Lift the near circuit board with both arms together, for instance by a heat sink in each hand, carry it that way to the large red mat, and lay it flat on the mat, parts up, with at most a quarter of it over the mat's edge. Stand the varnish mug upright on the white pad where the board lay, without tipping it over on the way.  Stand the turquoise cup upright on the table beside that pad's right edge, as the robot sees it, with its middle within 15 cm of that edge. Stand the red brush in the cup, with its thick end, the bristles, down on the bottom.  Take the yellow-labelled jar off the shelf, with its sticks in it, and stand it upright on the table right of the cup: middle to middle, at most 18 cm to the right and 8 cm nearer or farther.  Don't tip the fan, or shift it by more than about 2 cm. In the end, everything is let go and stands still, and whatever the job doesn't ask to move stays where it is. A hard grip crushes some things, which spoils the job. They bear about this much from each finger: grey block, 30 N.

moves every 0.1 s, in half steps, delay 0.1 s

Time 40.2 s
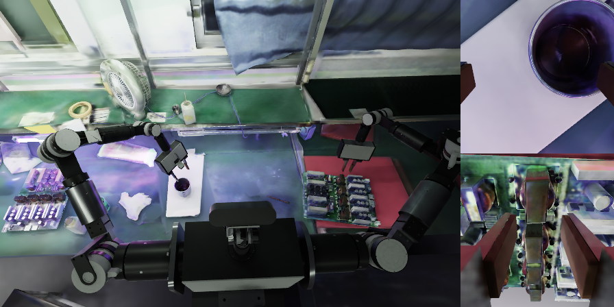C556 R640780409496596472599500488027e685682363 L437782404525595482442500419074e363666370

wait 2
L492492492498500502500e492496496
L473470469496502504500e469490481
L449442442496504506500e436484459
L421422422495504512500e411484438
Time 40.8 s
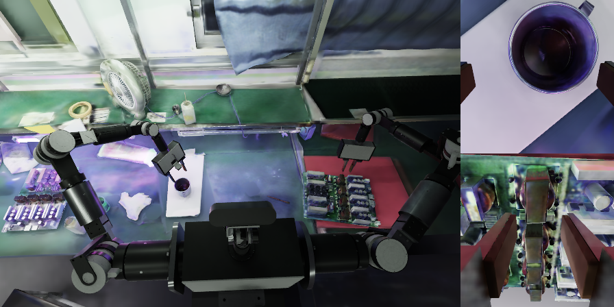C556 R640780409496596472599500488027e685682363 L433777398523595479441497419074e358665366

L398412417499502518500e395488421
L374408416507502522500e386498407
L357412426515500527500e385510395
L353422439523494531500e393524393
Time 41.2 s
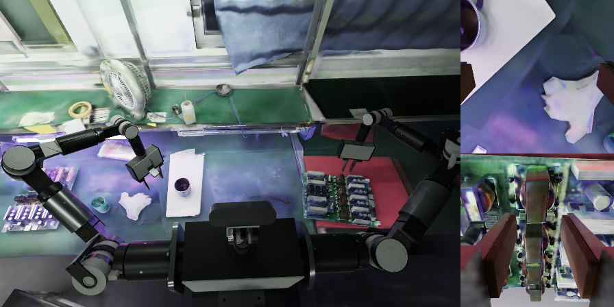C556 R640780409496596472599500488027e685682363 L407758380506598480440488421074e336664349

L354434451531488531500e402536398
L363444466535482528500e414544402
L385452477533480523500e436544419
L417464482525484517500e456536444
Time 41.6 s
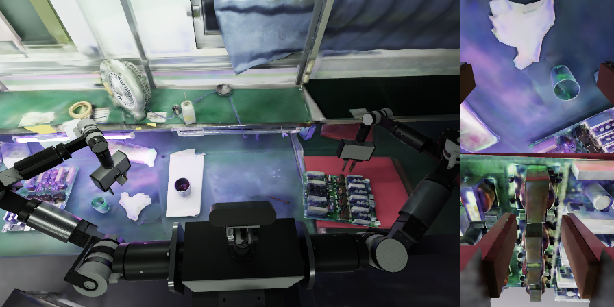C556 R640780409496596472599500488027e685682363 L376744370483599502451494413074e316671328

L454480492516490509500e475524467
L484494497506496502500e491508488
hold
hold
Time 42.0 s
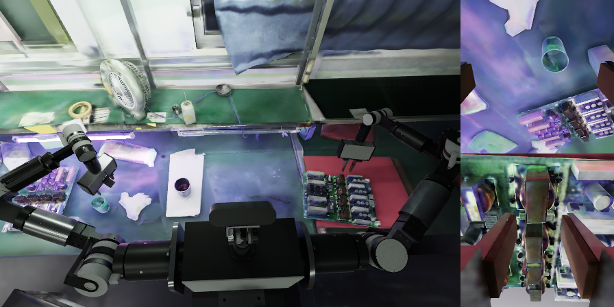C556 R640780409496596472599500488027e685682363 L367741368477597511457500410074e311675321

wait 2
Le500500500
L498502502498504502500e502498502
L498506504496508502500e502498504
L498508504494512502500e502500504
L496510504492516504500e502498506
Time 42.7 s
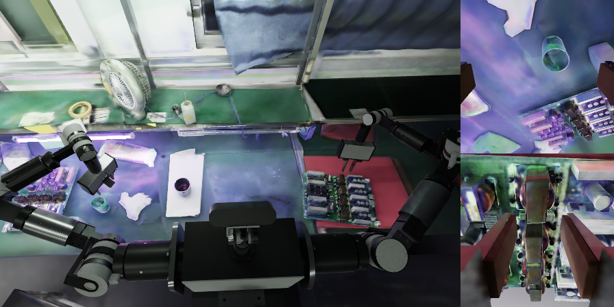C556 R640780409496596472599500488027e685682363 L366741369476597510453497412074e311675321

L494514506492520504500e504498506
L494516508490522504500e504500506
L494518508488524503500e506498510
L492520508486528503500e506498510
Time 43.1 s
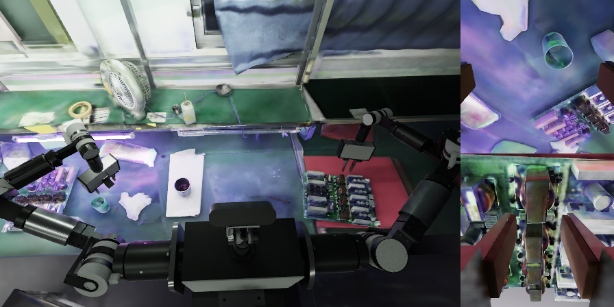C556 R640780409496596472599500488027e685682363 L365745370475597507439490421074e312675323

L490522510484530503500e505498512
L488524509484532503500e505498514
L486526507482534503500e505498514
L486528507480536503500e507498516
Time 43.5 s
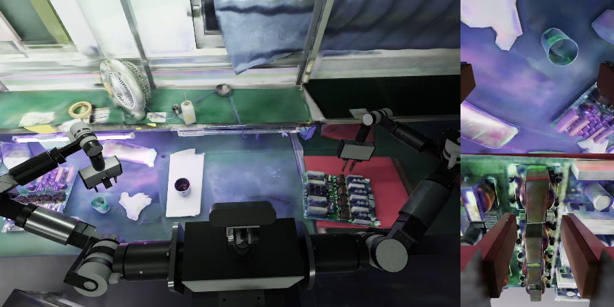C556 R640780409496596472599500488027e685682363 L363750372474596501423479440074e313674325

L486528507480536503500e509498516
L484530507480538503500e507498516
L482532507480538503500e507500516
L480532507478538501500e507500516
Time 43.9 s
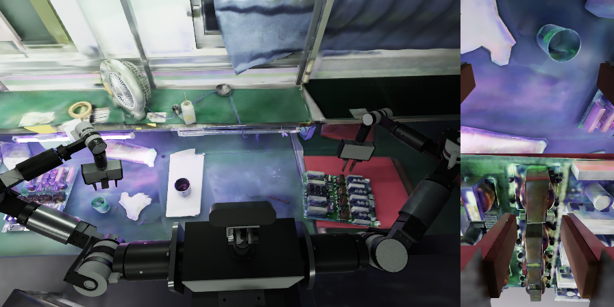C556 R640780409496596472599500488027e685682363 L359756374471595494410470469074e314674329

L478532505478540501500e507500516
L478532503478540501500e507500516
L478534503476540499500e507500516
L476534501476538499500e507502516
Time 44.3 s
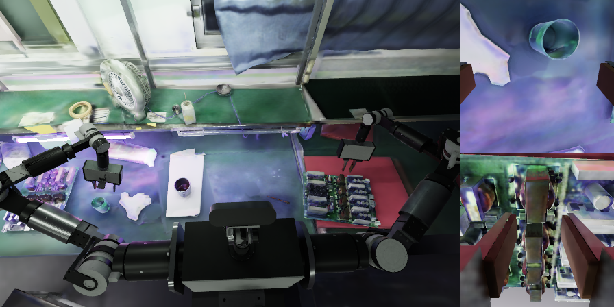C556 R640780409496596472599500488027e685682363 L355763375467594487405468505074e316674332

L474532499476538499500e507502516
L474532499476538499500e507502516
L476530499478536497500e507502516
L476528497478534497500e507502514
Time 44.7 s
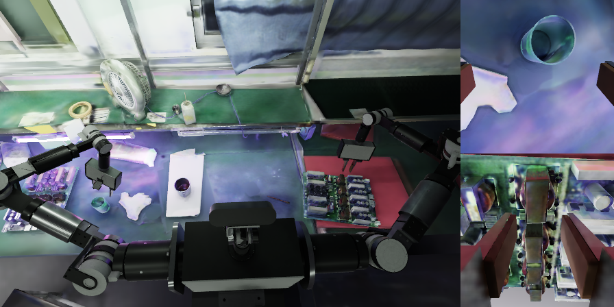C556 R640780409496596472599500488027e685682363 L349770375464591481412473538074e318674336

L474526497478532497500e507502514
L476526497478532497500e507502514
L476524495480530497500e507504514
L478522495482526497500e506504510
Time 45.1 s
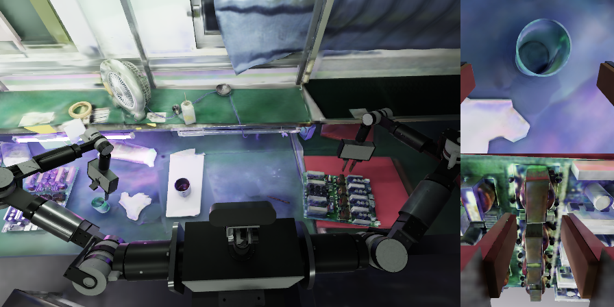C556 R640780409496596472599500488027e685682363 L344776374460588475424484563074e319675339

L480520495482524497500e505502512
L480518495484522497500e506502510
L482514495488518497500e504502506
L486512495488514497500e504502506
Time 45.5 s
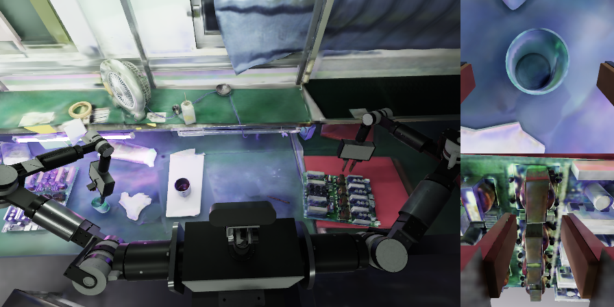C556 R640780409496596472599500488027e685682363 L339780373458586472437494577074e321675341

L490510498490512498500e504502506
L492508498494508498500e502502504
L494504498e500502502
Le500502502
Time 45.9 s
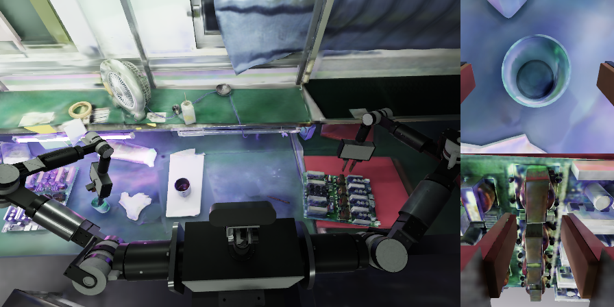C556 R640780409496596472599500488027e685682363 L337782373457585470443500582074e321675342

hold
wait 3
L496514498e500506504
L486540491e494522506
L487544487e490526506
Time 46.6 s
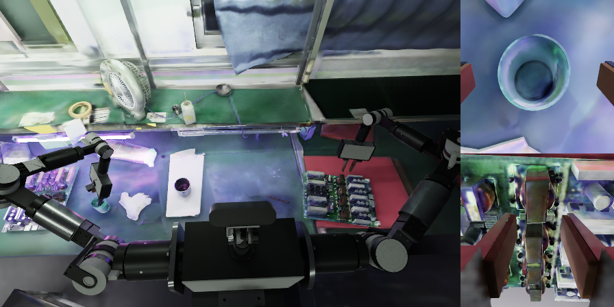C556 R640780409496596472599500488027e685682363 L336785373457585470443500582074e321676342

L494522492e496514504
L498504498
hold
hold
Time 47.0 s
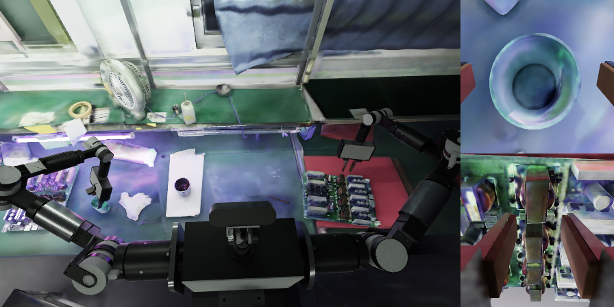C556 R640780409496596472599500488027e685682363 L335789371457585470443500582074e319679343

hold
L498510496
L494520494
L494520496
L494518496
L494518494
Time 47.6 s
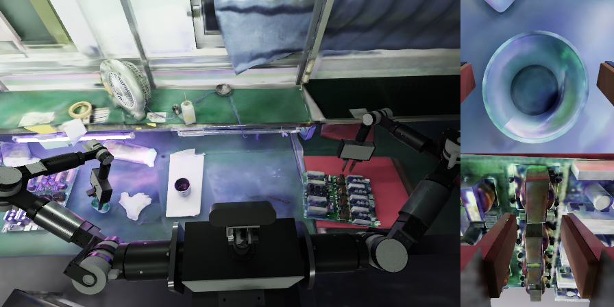C556 R640780409496596472599500488027e685682363 L334793370457585470443500582074e319681343

L494518496
L494518496
L494520494
L496514496
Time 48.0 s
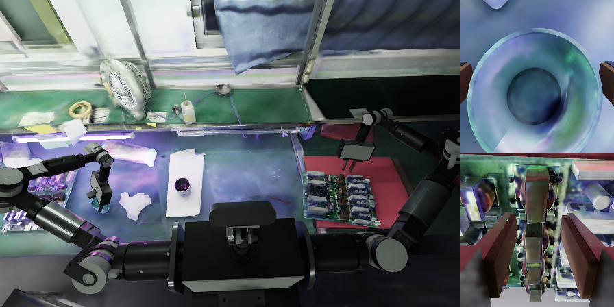C556 R640780409496596472599500488027e685682363 L332797369457585470443500582074e318683343

L496510498
L498506500500502500477e494514500
L500500500500502500477e494512498
L500500500500500500492
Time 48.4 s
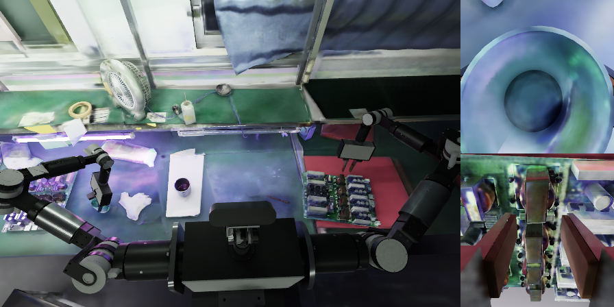C556 R640780409496596472599500488027e685682363 L332799369456585470443500582060e317685343

L500500498500500500493
L500500498500500500493
L500500500500500500493
L500488500
L500476500
L500452502
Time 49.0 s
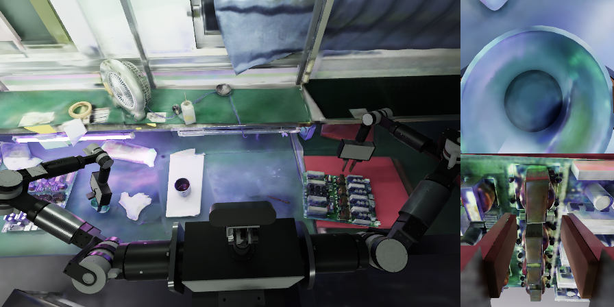C556 R640780409496596472599500488027e685682363 L332797369456585470443500582059e316684342

L500432500
L502428502
L502426502
L500426502
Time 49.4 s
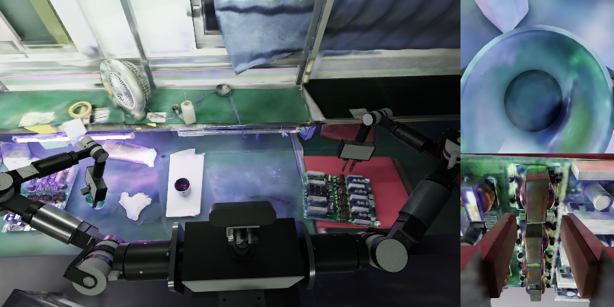C556 R640780409496596472599500488027e685682363 L332783369456585470443500582059e316679337

L500426504
L500460504
L500492502e496508498
Le496510502
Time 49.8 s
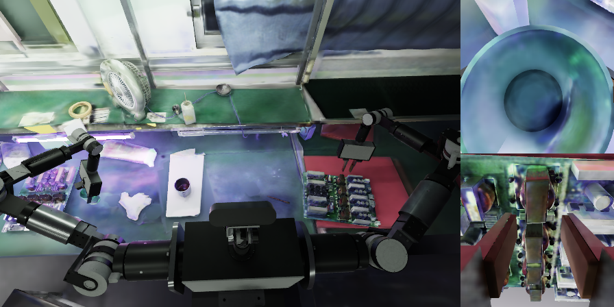C556 R640780409496596472599500488027e685682363 L332771369456585470444500583059e315674332

hold
hold
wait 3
L502498508500502502490e506496508
L509492532502512504490e521486523
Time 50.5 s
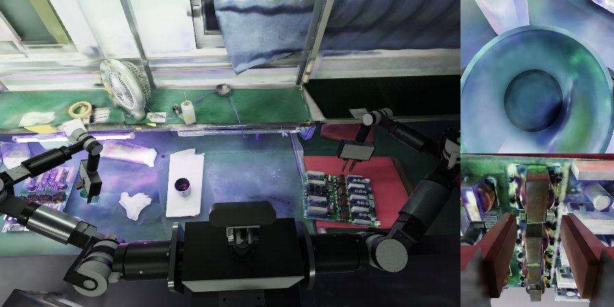C556 R640780409496596472599500488027e685682363 L332771369456585470444500583059e316674333

L519486563506528506490e538472540
L534480590506542508490e558464557
L559478613506552510490e579462572
L590482630505562512490e598464584
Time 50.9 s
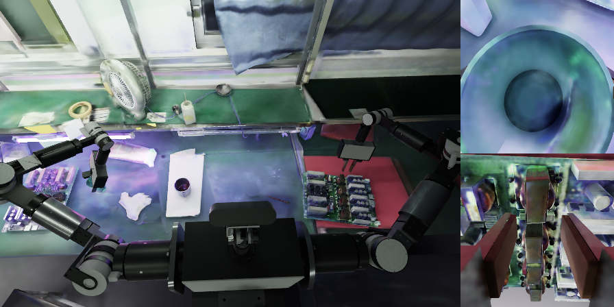C556 R640780409496596472599500488027e685682363 L338767386446583486466494594059e326669342

L626488638503574512490e618470593
L666502634499582512490e634482594
L705518619495586512490e648496593
L740534595494590508490e656510585
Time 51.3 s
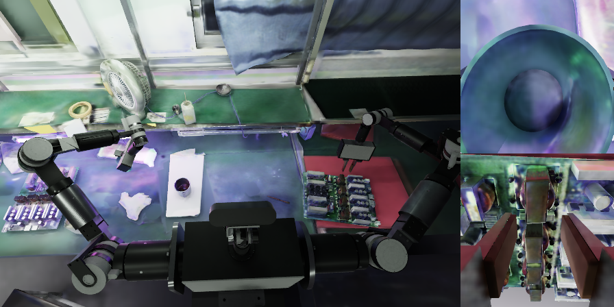C556 R640780409496596472599500488027e685682363 L370766416442579522525491596059e352664361

L762550558490592506490e657522571
L771562518488590503490e656534559
L767566480488584501490e648542545
L751566449488576501490e639546532
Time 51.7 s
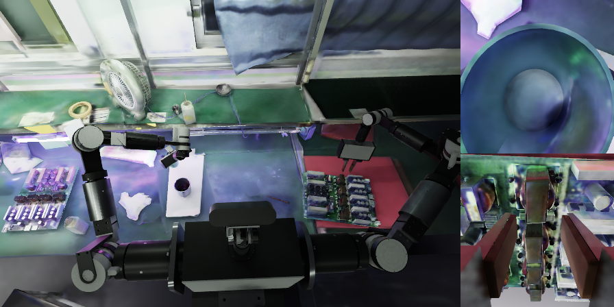C556 R640780409496596472599500488027e685682363 L427777426466580550581498558059e385669376

L719562430488568499490e621546519
L675550426490556498490e594538510
L627536436492540498490e570530503
L572520457496522500490e542518502
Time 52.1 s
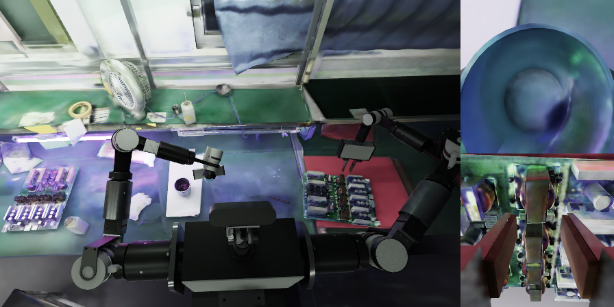C556 R640780409496596472599500488027e685682363 L471789412492584553599500515059e409677380

L525506485500508500490e516508501
L504502498
hold
hold
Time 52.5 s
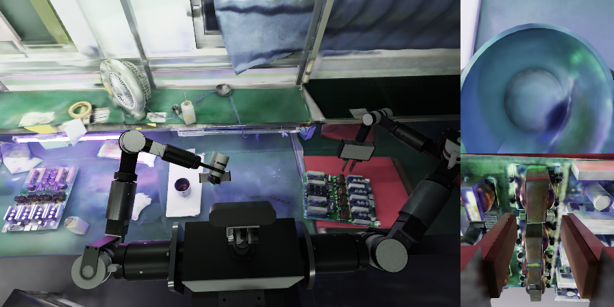C556 R640780409496596472599500488027e685682363 L478791409496585553600500508059e413679381

hold
L500506500
L500510500
L500514498
L500516500
L500516500e496524510
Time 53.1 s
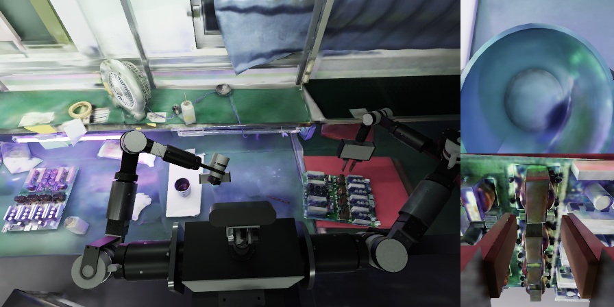C556 R640780409496596472599500488027e685682363 L478793409496585553600500508059e414681381

L500516500e493526512
L500518498
L500516500
L500512500
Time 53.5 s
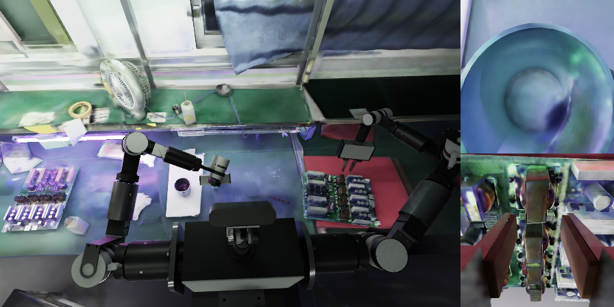C556 R640780409496596472599500488027e685682363 L478797409496585553600500508059e413685383

L500508498
L500504500e494518506
L500504500e490518508
L502504498498500500516
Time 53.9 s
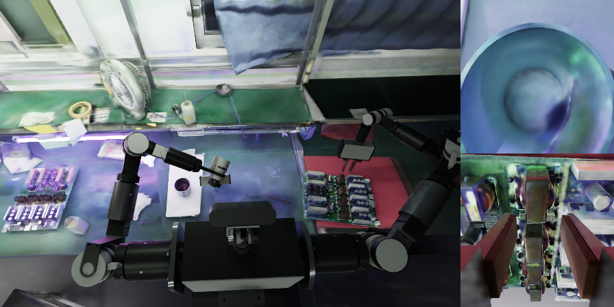C556 R640780409496596472599500488027e685682363 L478798408496585553600500508059e413687383

L500500500498500500516
L500500500500500500506
hold
hold
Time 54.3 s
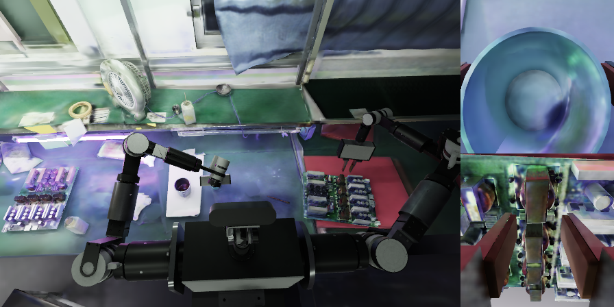C556 R640780409496596472599500488027e685682363 L478798408496585553600500508074e413688384

hold
L500488496
L500478492
L501460486
L501446480
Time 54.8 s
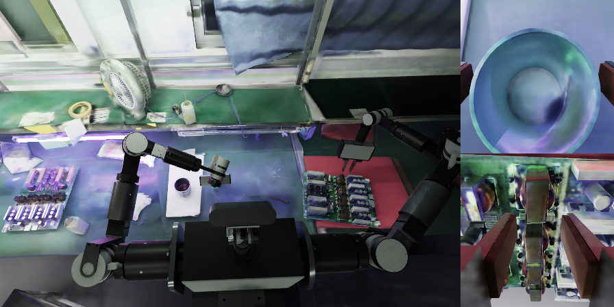C556 R640780409496596472599500488027e685682363 L478793406496585553600500508074e412685383

L503444480
L503444480e488476491
L502468490e490492498
L502494498
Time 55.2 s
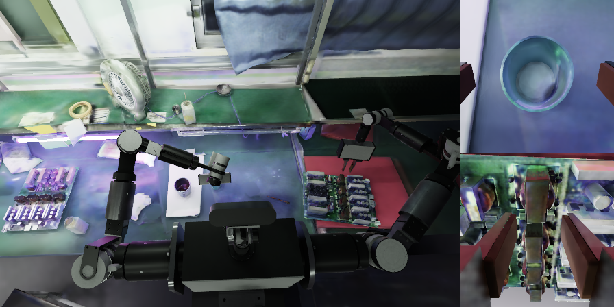C556 R640780409496596472599500488027e685682363 L478784403496585553600500508074e410680381

hold
hold
L506486508502502500500e496500500
L519448533510506498500e486502501
L529398563518508497500e474504505
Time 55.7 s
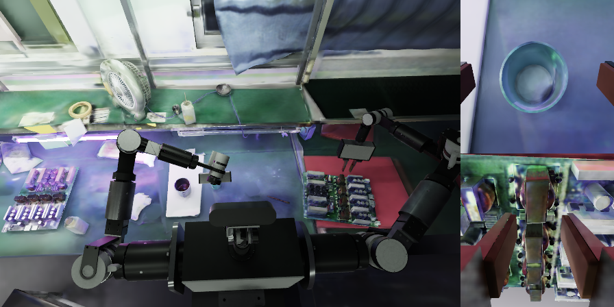C556 R640780409496596472599500488027e685682363 L479780405497584555600500506074e409680381

L526354583522506497500e462508506
L506324596524502497500e454510508
L474308599522496499500e448512508
L438310593516490501500e446516508
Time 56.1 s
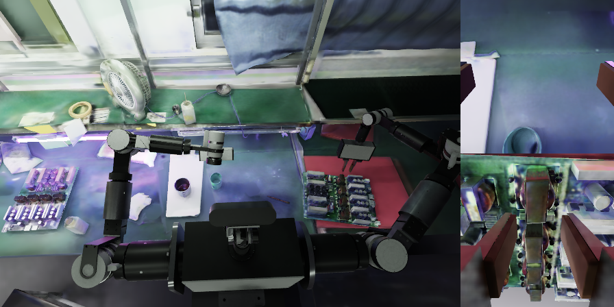C556 R640780409496596472599500488027e685682363 L481746424499573569600498503074e400681383

L408328580510486500500e446518506
L389360561502484502500e450518504
L390394541496486500500e458516504
L411430524494488498500e466514502
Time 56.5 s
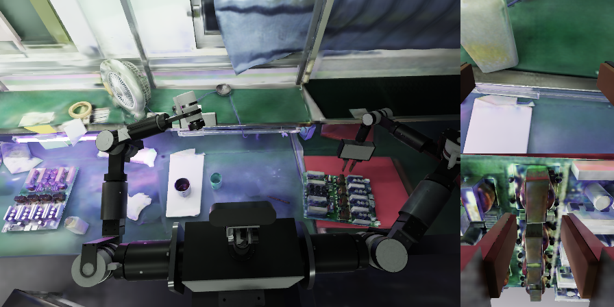C556 R640780409496596472599500488027e685682363 L460711440490569572599500513074e389685384

L445464512496492500500e482508501
L482488505e494504500
hold
hold
